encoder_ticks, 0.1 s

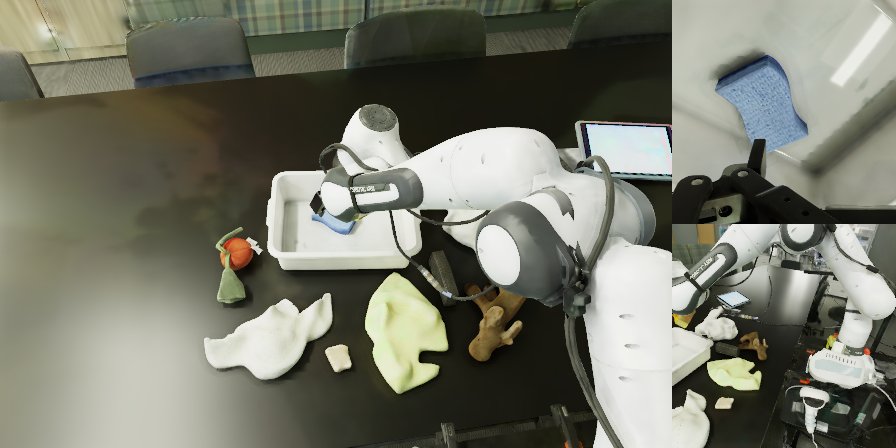R joints 9 47 13 -88 -6 152 -9, 725 289 148, 23 20 -95, -52 85 6, 88. Camera -43 373 1073, 61 -7 -79, -11 -99 0
2155,2584,2199,1049,1981,3773,1946,88

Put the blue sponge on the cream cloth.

2119,2621,2224,1100,1974,3758,1857,88
